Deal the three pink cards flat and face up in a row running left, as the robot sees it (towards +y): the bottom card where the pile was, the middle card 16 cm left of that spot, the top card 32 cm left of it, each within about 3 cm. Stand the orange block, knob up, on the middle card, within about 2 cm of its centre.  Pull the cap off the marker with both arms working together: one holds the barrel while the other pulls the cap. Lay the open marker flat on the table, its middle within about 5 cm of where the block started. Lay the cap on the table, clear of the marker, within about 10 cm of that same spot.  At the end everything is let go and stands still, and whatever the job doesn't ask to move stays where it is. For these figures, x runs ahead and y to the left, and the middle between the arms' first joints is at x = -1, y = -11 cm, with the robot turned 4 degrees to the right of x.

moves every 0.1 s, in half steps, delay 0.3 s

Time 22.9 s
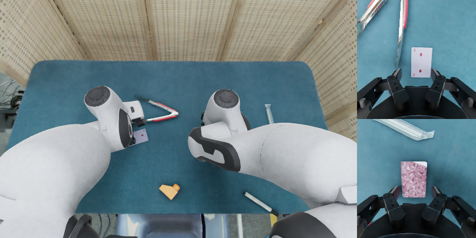C567 R538710320500600500534500406072e558566241 L457704321507600502534500406066e457560237

R499504506 L509478474495502491500
R497500507 L508484473494502493500
R498500505 L508486473494502493500
R498500504 L507488475494502493500
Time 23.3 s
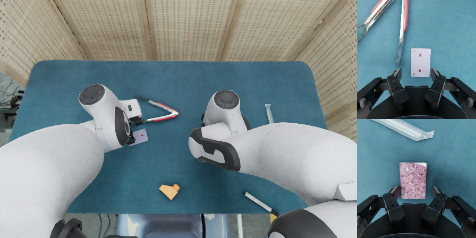C567 R539711320500600500533500406072e558566241 L458701321511599502534498406066e455559236

L507488475494502493500
L506488481496500494500
L504488486
L501492492
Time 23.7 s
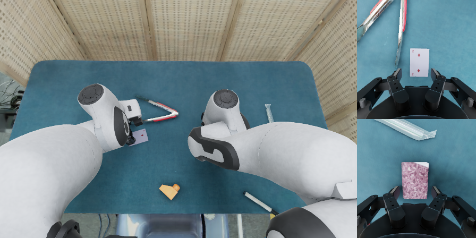C567 R538711321500600500534500406072e558567242 L458701320512599501533497406066e455558235

L502498496
hold
L499504502
L498504504
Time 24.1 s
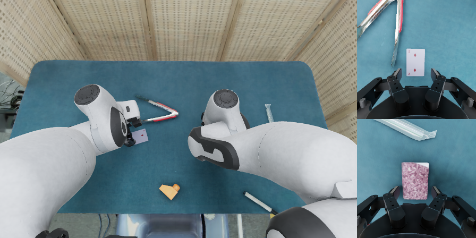C567 R538711321500600500533500406072e558567242 L459699317515599500533495406066e453557233

L498504504
L498504504
L498504504
L498504504
L498504504
L498504504
R501498498500500500472 L498504504
R500498500500500500472 L498504504
R500498500500500500476 L498504504
R500498500500500500486 L498502504
